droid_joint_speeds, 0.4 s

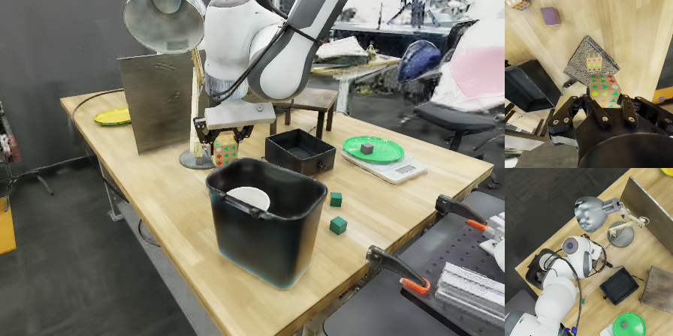R joints 16 28 4 -120 -37 159 72, 600 203 112, 29 -10 -95, 35 94 1, 56. Camera 17 562 441, 69 -53 -49, -61 -79 -1

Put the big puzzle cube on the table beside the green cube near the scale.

[0.00, -0.06, 0.01, -0.03, 0.03, -0.04, -0.02, 0.82]
